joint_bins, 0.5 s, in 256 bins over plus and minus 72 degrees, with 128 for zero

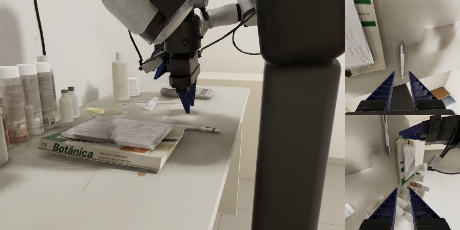R joints -19 -58 20 -87 -116 70 88, 328 -170 143, -2 83 -55, 0 55 83, 30. L joints -47 25 -65 -117 45 88 2, 190 -54 73, 1 -27 -96, -4 -96 27, 39. Camera 15 656 244, 29 -92 -26, -95 -30 0

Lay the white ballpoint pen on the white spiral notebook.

128 128 128 128 128 128 128 77 129 124 125 133 125 126 128 94
